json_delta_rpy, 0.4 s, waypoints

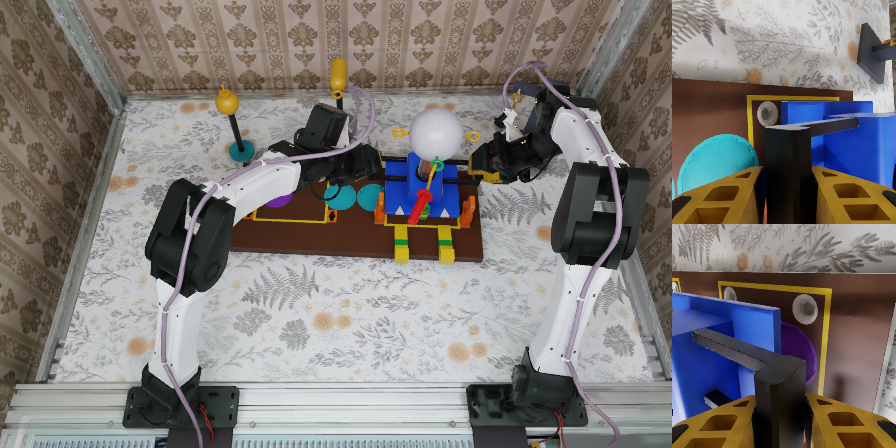R 436 -258 105, 14 64 -75, -4 -76 -65, 20. L 447 -44 111, 39 -64 -66, -6 -73 68, 21. Camera -171 2 959, 50 3 -87, 0 -100 -3

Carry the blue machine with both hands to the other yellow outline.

{"right": {"position": {"x": 3.8, "y": -2.7, "z": -12.5}, "rotation": {"roll": -1.5, "pitch": -0.4, "yaw": -0.5}, "grip": 0.00}, "left": {"position": {"x": 5.3, "y": -4.8, "z": -16.5}, "rotation": {"roll": -1.5, "pitch": -0.3, "yaw": 0.0}, "grip": 0.00}}
